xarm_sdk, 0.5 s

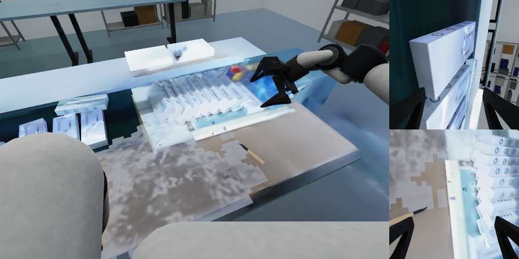R 552 -131 248, 17 63 -76, 89 24 39, 90. L 453 639 67, 79 45 -40, 35 20 92, 63. Base. Camera 63 61 591, 69 1 -72, 0 -100 -1
right.set_servo_cartesian([551.8, -131.4, 248.1, 152.6, -31.1, 119.9])
right.set_gripper_position(845)
left.set_servo_cartesian([453.4, 638.6, 66.7, 113.8, 0.2, 119.8])
left.set_gripper_position(592)
base.move(0.0, 0.0, 0.0)

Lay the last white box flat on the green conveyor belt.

right.set_servo_cartesian([551.9, -131.3, 248.2, 152.5, -31.0, 120.0])
right.set_gripper_position(849)
left.set_servo_cartesian([417.2, 631.8, 127.2, 103.8, 0.5, 108.4])
base.move(0.0, 0.0, 0.1)
